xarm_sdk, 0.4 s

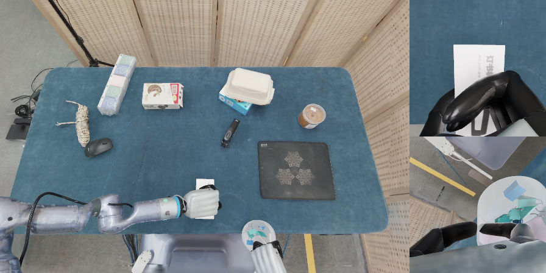R 129 -233 68, 22 -32 -92, 83 56 0, 1, tips 5 101 102, -10 110 137, -18 87 88, -34 86 78, -50 86 70. L 283 -28 78, 19 0 -98, 1 -100 0, 53, tips -8 91 121, 4 135 142, 15 84 91, 30 86 78, 46 87 67. Camera 226 -29 851, 34 0 -94, 1 -100 0
right.set_servo_cartesian([129.2, -232.6, 68.1, -180.0, 23.0, 124.0])
right.set_gripper_position(6)
right.move_thumb(5.3, 100.7, 102.1)
right.move_index(-9.6, 109.6, 136.9)
right.move_middle(-17.6, 87.2, 87.8)
right.move_ring(-33.5, 86.1, 77.9)
right.move_little(-50.5, 85.5, 70.0)
left.set_servo_cartesian([283.3, -28.2, 78.2, -179.9, -10.8, 0.4])
left.set_gripper_position(454)
left.move_thumb(-8.2, 91.4, 120.9)
left.move_index(4.0, 134.6, 142.2)
left.move_middle(15.2, 84.3, 91.2)
left.move_ring(29.5, 85.5, 77.5)
left.move_little(46.1, 87.5, 67.1)

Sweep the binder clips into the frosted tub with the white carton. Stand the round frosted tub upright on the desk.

right.set_servo_cartesian([185.4, -227.4, 65.6, -180.0, 22.7, 124.2])
right.set_gripper_position(0)
right.move_thumb(5.2, 100.7, 102.6)
left.set_servo_cartesian([282.4, 0.6, 57.1, -179.8, -11.7, -0.1])
left.set_gripper_position(62)
left.move_index(4.0, 134.5, 142.2)
